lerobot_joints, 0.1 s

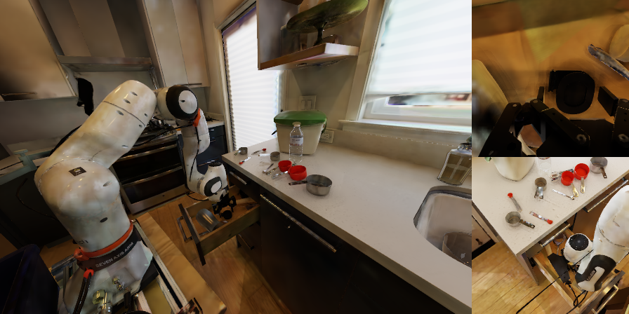R joints 10 49 -3 -131 0 183 123, 465 56 -289, 4 -1 -100, 91 -41 4, 77. Camera 48 -487 379, 65 64 -40, 67 -73 -9
{"j1.pos": 10.4, "j2.pos": 48.8, "j3.pos": -2.6, "j4.pos": -131.4, "j5.pos": -0.2, "j6.pos": 183.2, "j7.pos": 122.6, "grip.pos": 87}

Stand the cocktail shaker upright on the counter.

{"j1.pos": 10.5, "j2.pos": 46.7, "j3.pos": -2.7, "j4.pos": -132.6, "j5.pos": -0.2, "j6.pos": 182.3, "j7.pos": 122.6, "grip.pos": 86}
